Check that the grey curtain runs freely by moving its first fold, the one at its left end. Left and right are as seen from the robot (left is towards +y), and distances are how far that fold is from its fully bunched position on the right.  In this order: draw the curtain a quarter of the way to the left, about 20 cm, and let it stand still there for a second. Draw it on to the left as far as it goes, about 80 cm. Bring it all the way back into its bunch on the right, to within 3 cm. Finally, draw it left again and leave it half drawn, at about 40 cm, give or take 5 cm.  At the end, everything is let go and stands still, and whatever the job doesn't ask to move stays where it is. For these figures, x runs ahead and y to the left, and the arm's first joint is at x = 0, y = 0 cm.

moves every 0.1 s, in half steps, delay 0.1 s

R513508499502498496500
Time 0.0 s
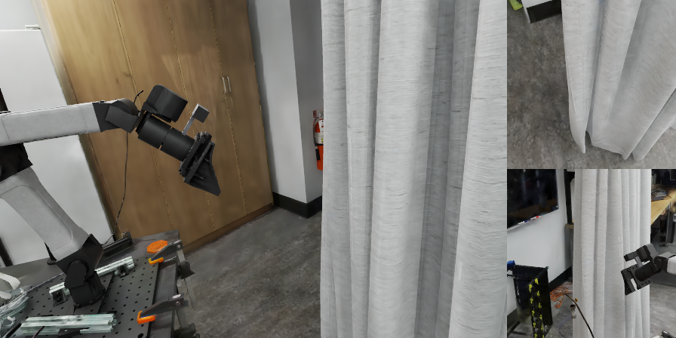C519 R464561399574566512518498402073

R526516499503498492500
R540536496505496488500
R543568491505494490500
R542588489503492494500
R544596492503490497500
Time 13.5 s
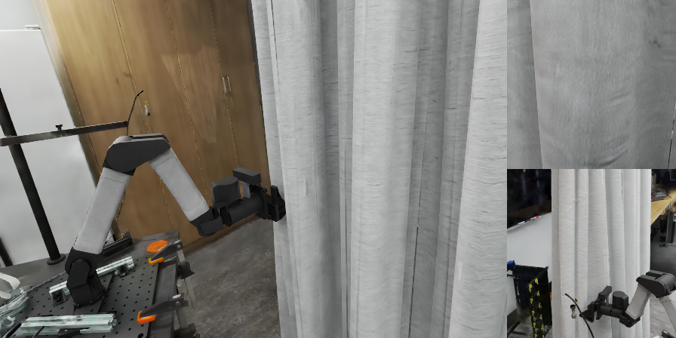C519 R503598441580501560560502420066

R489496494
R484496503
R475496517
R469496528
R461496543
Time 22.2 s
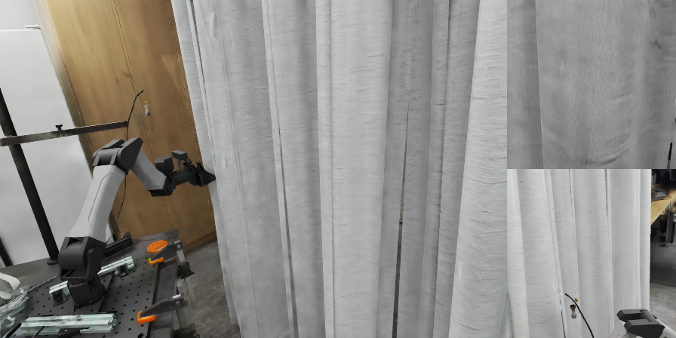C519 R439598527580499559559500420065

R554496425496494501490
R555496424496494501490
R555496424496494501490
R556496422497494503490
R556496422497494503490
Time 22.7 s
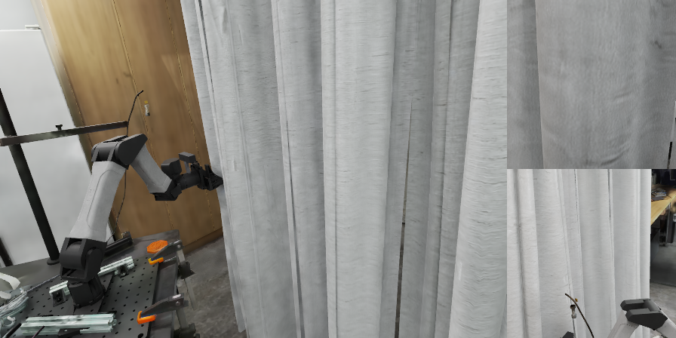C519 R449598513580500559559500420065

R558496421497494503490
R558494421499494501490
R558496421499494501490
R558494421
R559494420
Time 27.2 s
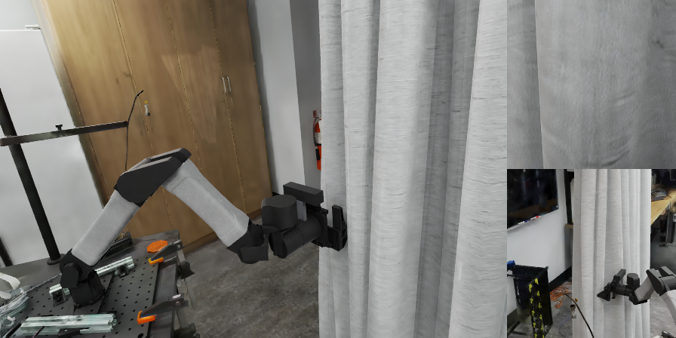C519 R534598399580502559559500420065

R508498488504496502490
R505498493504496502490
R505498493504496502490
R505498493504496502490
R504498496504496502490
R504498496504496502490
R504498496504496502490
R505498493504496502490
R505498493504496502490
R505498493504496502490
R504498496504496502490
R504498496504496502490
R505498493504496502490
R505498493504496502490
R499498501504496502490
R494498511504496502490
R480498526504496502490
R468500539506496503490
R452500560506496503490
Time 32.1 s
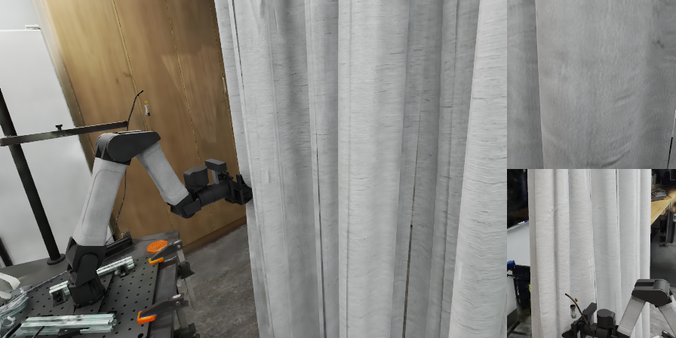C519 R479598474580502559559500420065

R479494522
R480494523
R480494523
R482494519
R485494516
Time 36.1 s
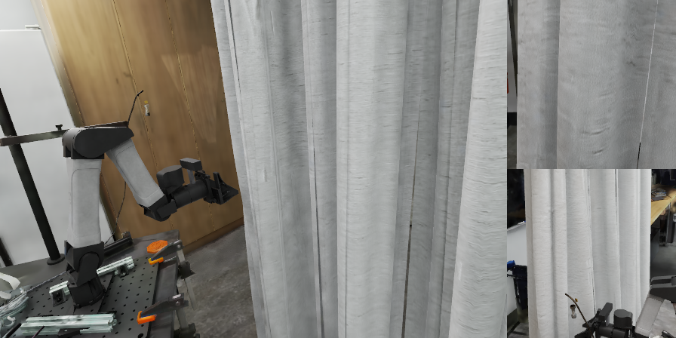C519 R463591465578500562562497422074

R497510481502506509500
R502502487504504504500
R503502492
R502504493
R502502496
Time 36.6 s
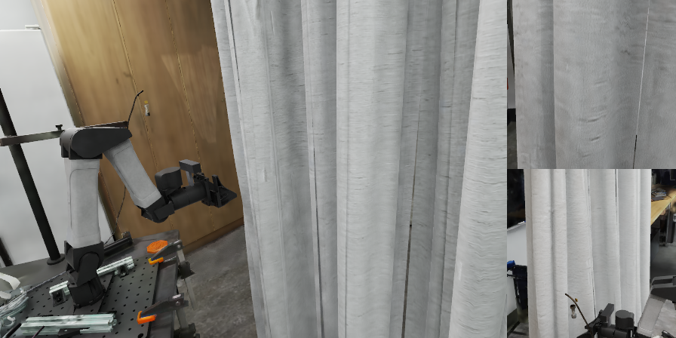C519 R462593463579502561561499421074

hold
hold
hold
hold
hold
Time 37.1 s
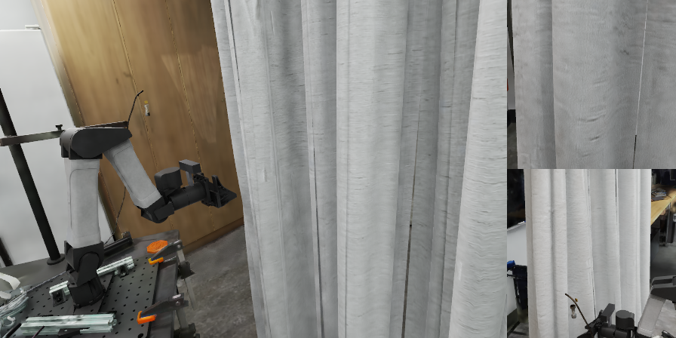C519 R462592463579502561561500421074

hold
hold
hold
hold
hold
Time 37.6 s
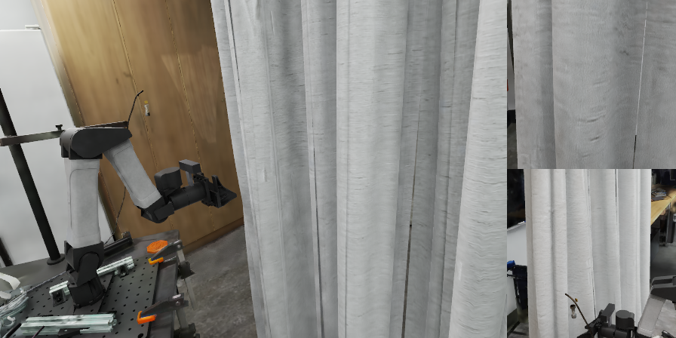C519 R462592463579502561561500421074

hold
hold
hold
hold
hold
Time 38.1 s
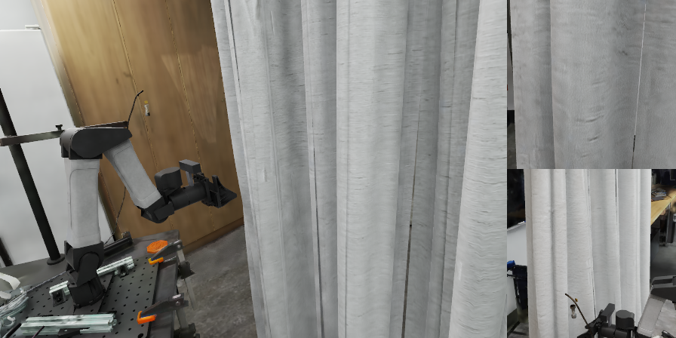C519 R462592463579502561561500421074

done
